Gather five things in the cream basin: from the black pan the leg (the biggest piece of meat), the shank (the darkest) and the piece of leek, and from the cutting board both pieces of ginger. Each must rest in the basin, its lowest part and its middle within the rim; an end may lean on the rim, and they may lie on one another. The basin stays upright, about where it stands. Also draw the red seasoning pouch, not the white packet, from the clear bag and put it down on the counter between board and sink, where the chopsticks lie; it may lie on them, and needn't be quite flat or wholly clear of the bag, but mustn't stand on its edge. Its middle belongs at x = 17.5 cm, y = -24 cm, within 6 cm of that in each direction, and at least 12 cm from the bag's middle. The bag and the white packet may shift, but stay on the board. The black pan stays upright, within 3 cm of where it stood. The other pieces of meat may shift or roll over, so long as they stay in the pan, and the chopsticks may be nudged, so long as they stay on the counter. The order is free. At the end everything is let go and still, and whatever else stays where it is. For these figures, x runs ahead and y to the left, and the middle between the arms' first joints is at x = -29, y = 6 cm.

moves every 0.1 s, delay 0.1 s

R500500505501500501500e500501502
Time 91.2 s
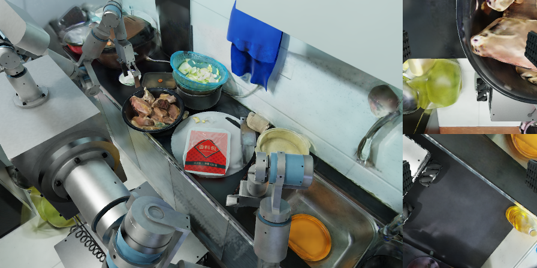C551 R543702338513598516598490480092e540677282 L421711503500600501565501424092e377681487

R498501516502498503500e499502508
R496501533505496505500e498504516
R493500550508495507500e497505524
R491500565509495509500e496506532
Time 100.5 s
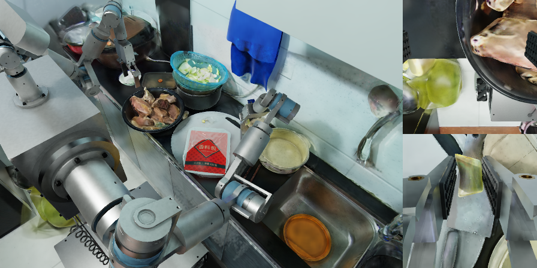C551 R557719450500585553599492512023e523672340 L421711503500600501565501424092e377681487

R597502433500513494500e524508461
R536500472500505497500e509503484
R507500494
hold
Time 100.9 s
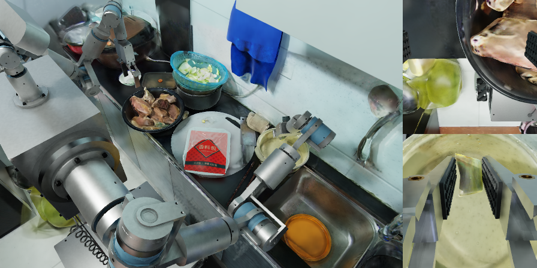C551 R586719431513584553599485499023e530675328 L421711503500600501565501424092e377681487

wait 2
R500505502
R501511504
R501514503
R500511503 Le491495509
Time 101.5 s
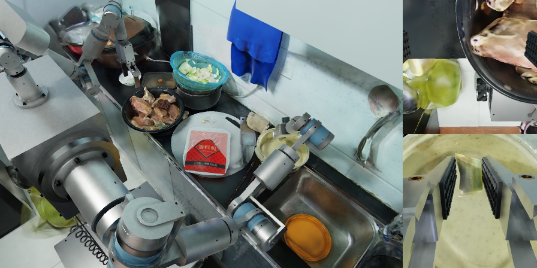C551 R587722431513583553599485499023e529676328 L421711503500600501565501424092e377680487

R500511502 Le488493512
R501513503
R501514503
R500514503e493502505
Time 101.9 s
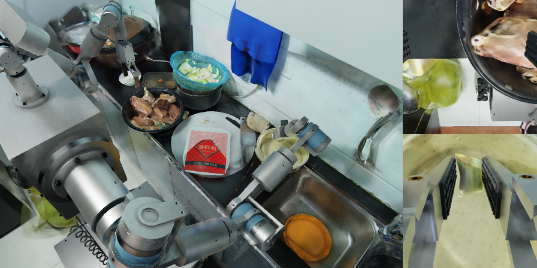C551 R587727433513583553599485499023e528677328 L421711503499600501565501424092e374679490

R500514503500500501500e493502506 Le487491513
R499514503 Le485490515
R500511502
R500512501
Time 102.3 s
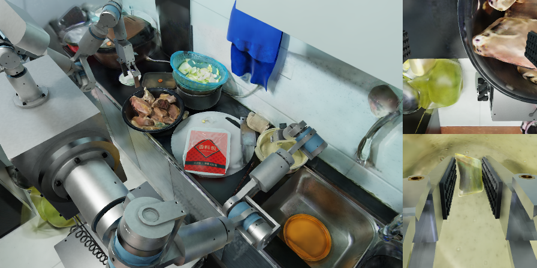C551 R587732434513584553599486499023e526678329 L421711503499600502565502424092e371677493

R501514502
R500515502 Le487490513
R500511501 Le485489514
R500505500500500500514
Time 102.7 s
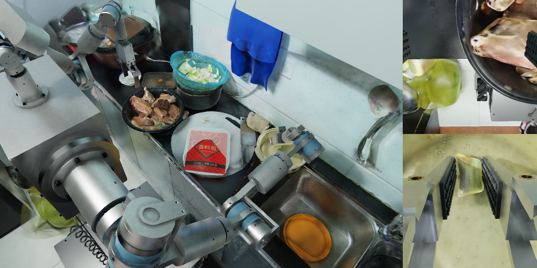C551 R587738434513584553599486499023e525678329 L421711503499600502565502424092e369676494

R500501500500500500513
R500500500500500500509
hold
hold
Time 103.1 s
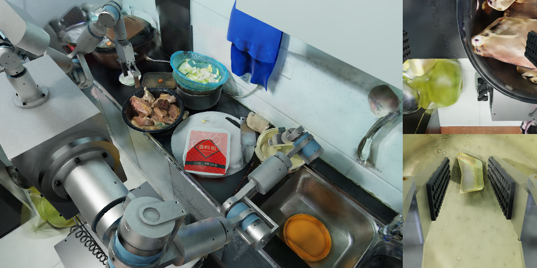C551 R587739434513584553599486499034e525679329 L421711503499600501565502424092e368675496

hold
R499491499 L504489499498500497500
R499483497 L509479498496500494500
R498469495 L515465497494499489500
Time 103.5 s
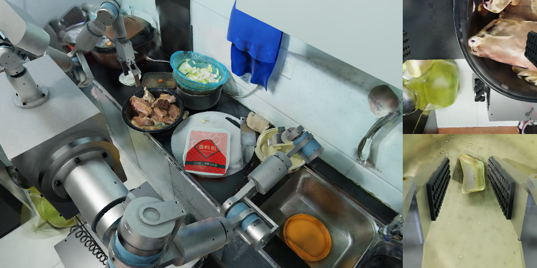C551 R586737434512584553599486500034e525679329 L423708503503600499565498424092e368673497

R496460494 L519455496492499486500e499479514
R488459497e498496507 L521451496491499485500e496475516
R481462500e494498510 L520450496491499485500
R481472503 L516460496493500488500
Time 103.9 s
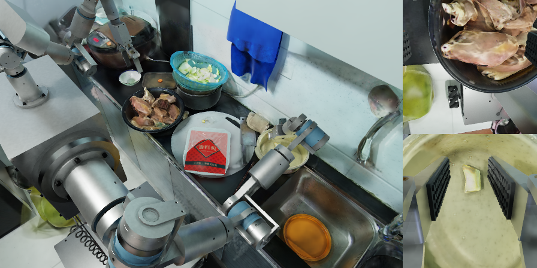C551 R583721432513584553599486499034e526677330 L430690502522597488564476427092e369666501

R485481502 L512471497495500491500
R492491501 L506485499497500496500e493491507
R498497501 L501496500e491494506
hold
